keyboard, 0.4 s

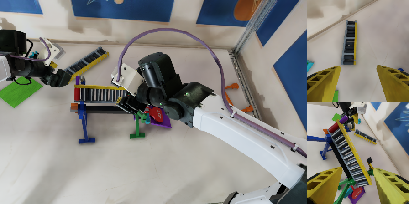R -18 495 356, -55 64 54, 42 -34 84, 67. L -271 611 498, 46 70 54, 78 -4 -62, 77. Camera 699, 10 84 54, 99 -12 0

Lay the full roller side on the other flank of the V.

R> d17 r16 w7 k6 e6 j7 L> d3 f42 w30 k1
